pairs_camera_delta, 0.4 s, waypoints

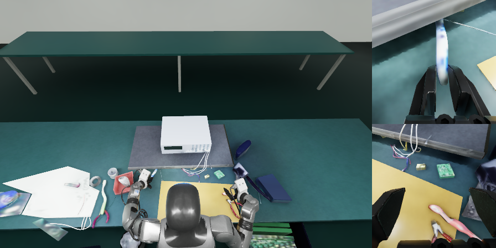R 258 356 965, -37 -19 91, 91 -26 32, 82. L -229 352 1117, 37 -12 92, 89 35 -31, 14. Camera 1111, 1 -66 -75

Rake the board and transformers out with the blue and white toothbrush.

R: position x=+0 y=+0 z=+0 | L: position x=+16 y=-5 z=+33 rotation rx=-2.5 ry=+1.8 rz=+4.3 grip=-14
